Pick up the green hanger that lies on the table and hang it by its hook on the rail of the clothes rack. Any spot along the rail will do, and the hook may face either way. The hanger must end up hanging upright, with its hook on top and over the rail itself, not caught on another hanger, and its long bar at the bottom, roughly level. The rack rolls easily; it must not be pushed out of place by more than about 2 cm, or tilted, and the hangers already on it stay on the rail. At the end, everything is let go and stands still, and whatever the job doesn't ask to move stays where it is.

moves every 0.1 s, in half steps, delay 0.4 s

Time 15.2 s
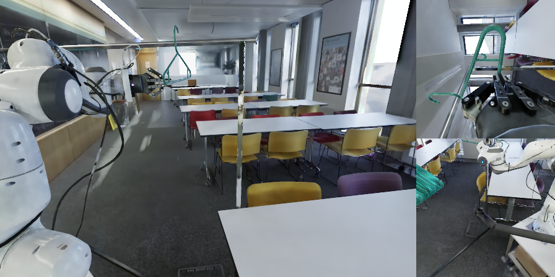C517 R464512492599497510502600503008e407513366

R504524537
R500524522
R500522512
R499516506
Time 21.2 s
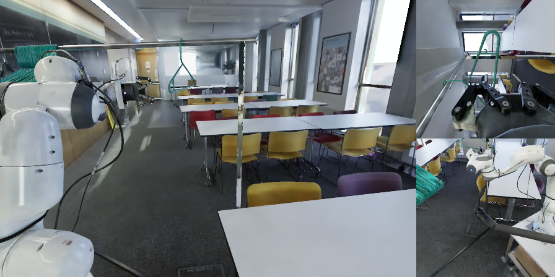C517 R449523507599498511502600501060e407520382

R486502490500506502500
R490502488500506502500
R492500489500506502500
R491502492500506502500
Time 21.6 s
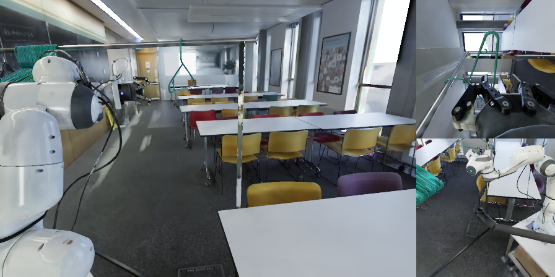C517 R446523506599498512502600501060e406520382

R493502495
R496502497
hold
hold
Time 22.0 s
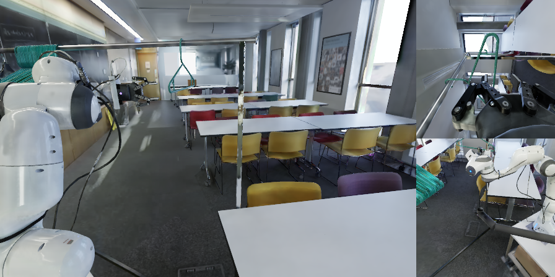C517 R445523505599497510503600501060e405521382

hold
hold
hold
hold
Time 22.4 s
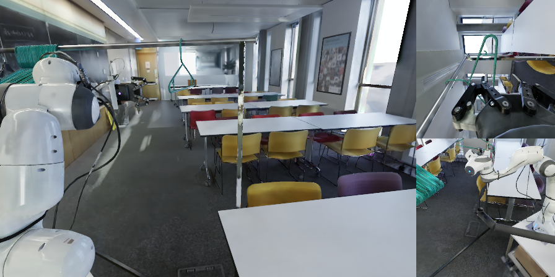C517 R444523505600498509502600501060e405521383

hold
hold
hold
hold
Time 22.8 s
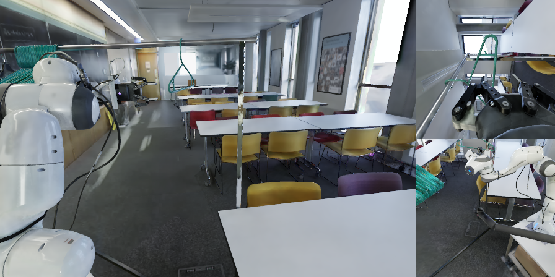C517 R444523505600498509501600501060e405521383

hold
hold
hold
hold
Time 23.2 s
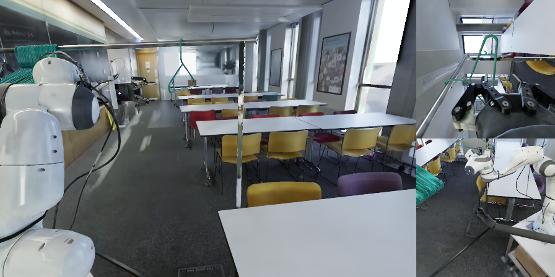C517 R444523505600498509501600500060e405521383

hold
hold
hold
hold
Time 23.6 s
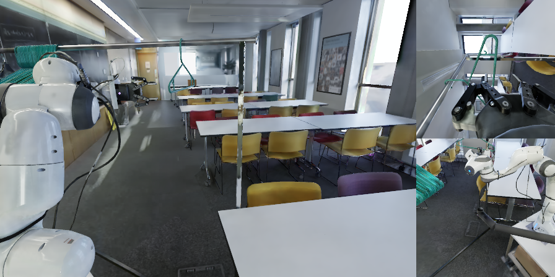C517 R444523505600498509501600500060e405521383

done
